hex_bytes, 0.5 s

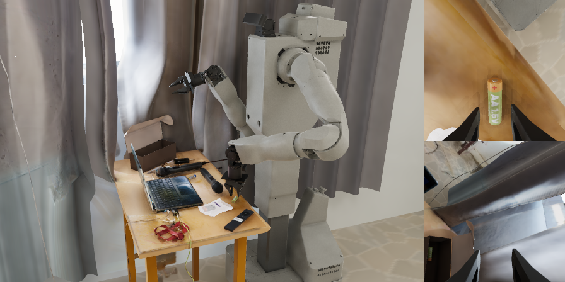R -184 444 1930, -92 31 -24, -38 -83 41, 31. L 101 842 1628, 3 100 9, 93 1 -37, 30. Camera 874, 0 34 94, 100 0 0

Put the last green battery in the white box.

800800800800800800A537EF7FD8BA800800800A7D
